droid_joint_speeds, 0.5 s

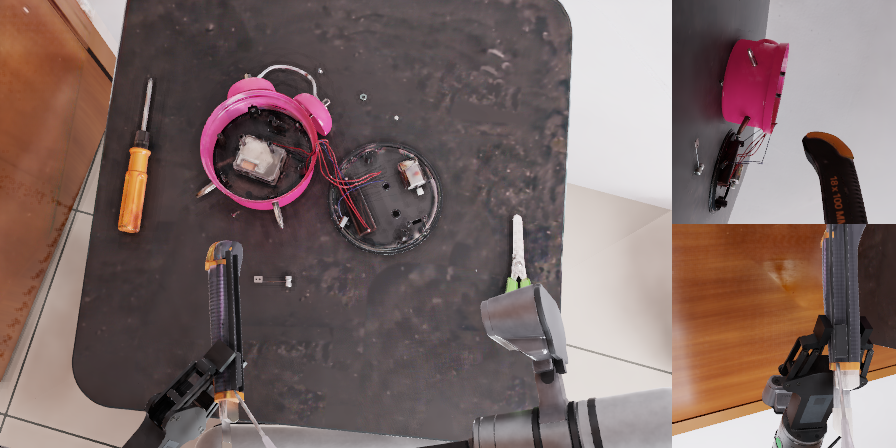R joints -13 108 -121 -101 -90 -73 182, 75 44 186, -16 92 -36, -12 -38 -92, 14. L joints 32 -115 117 40 28 84 -119, 166 116 135, 77 -64 -5, 17 12 98, 30. Camera 144 11 840, 20 1 -98, 0 -100 -1

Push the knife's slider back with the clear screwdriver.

[0.12, 0.05, 0.04, 0.10, 0.01, 0.00, 0.02, 1.00, 0.00, 0.00, 0.00, 0.00, 0.00, 0.00, 0.00, 1.00]
